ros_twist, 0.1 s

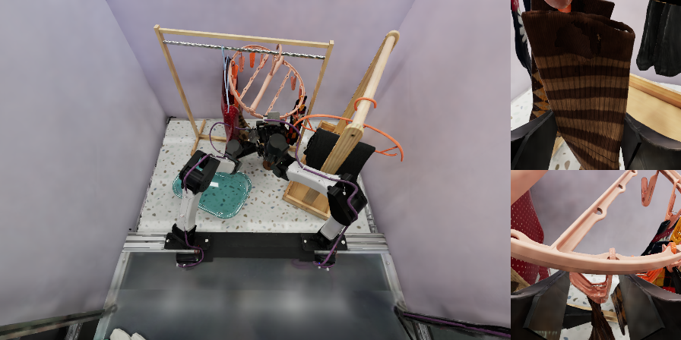R 436 -58 331, 99 1 13, 0 -99 11, 51. L 419 -82 203, 28 -93 25, -96 -29 0, 63. Camera -169 8 973, 49 0 -87, 1 -100 1

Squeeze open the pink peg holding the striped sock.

right_twist: {linear: {x: 0.000, y: 0.000, z: 0.003}, angular: {x: 0.00, y: 0.00, z: 0.00}}
right_gripper: {position: 0.051}
left_twist: {linear: {x: 0.001, y: -0.002, z: 0.004}, angular: {x: 0.00, y: 0.00, z: 0.00}}
left_gripper: {position: 0.022}
